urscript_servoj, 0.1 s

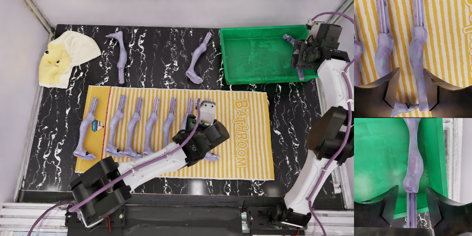R joints -12 135 116 -35 3 -9, 561 -436 77, 58 -18 -79, -12 -98 13, 53. L joints -59 111 73 -20 -29 -40, 287 -45 56, 66 -16 -74, -19 -98 4, 46. Camera 63 40 911, 31 0 -95, 1 -100 1
servoj([-0.2090, 2.3485, 2.0283, -0.6032, 0.0599, -0.1492]) # right
rq_move(98) # right
servoj([-1.0336, 1.9326, 1.2798, -0.3478, -0.5046, -0.7046]) # left
rq_move(120) # left

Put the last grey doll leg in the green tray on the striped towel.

servoj([-0.2089, 2.4016, 2.0088, -0.5217, 0.0757, -0.1518]) # right
rq_move(101) # right
servoj([-1.0378, 1.9083, 1.3106, -0.3642, -0.5145, -0.7144]) # left
